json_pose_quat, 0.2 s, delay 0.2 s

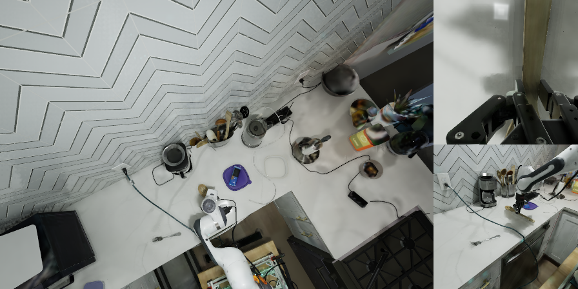R 573 35 43, 2 0 -100, -18 98 0, 24. Camera 580 -12 1516, 23 -9 -97, -37 -93 0
{"arm": {"position": [0.573, 0.035, 0.043], "rotation": [0.011, -0.089, 0.996, -0.001], "gripper": 0.024}}

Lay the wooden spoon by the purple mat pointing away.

{"arm": {"position": [0.583, 0.041, 0.025], "rotation": [-0.003, -0.058, 0.998, -0.001], "gripper": 0.000}}
